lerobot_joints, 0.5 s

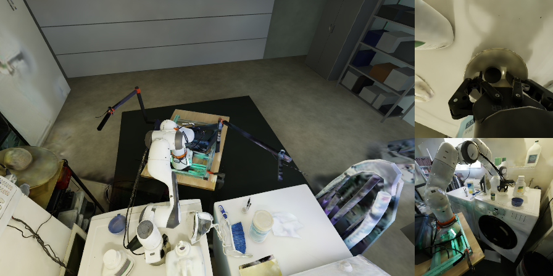R joints 9 35 1 -85 0 122 -60, 696 126 18, -2 0 -100, -93 36 2, 69. Camera 948 446 1206, -69 -16 -71, -22 97 0
{"j1.pos": 9.0, "j2.pos": 35.1, "j3.pos": 1.4, "j4.pos": -85.4, "j5.pos": 0.5, "j6.pos": 121.7, "j7.pos": -59.9, "grip.pos": 78}

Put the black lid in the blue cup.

{"j1.pos": 9.1, "j2.pos": 35.4, "j3.pos": 1.4, "j4.pos": -85.7, "j5.pos": 0.2, "j6.pos": 123.4, "j7.pos": -59.7, "grip.pos": 33}
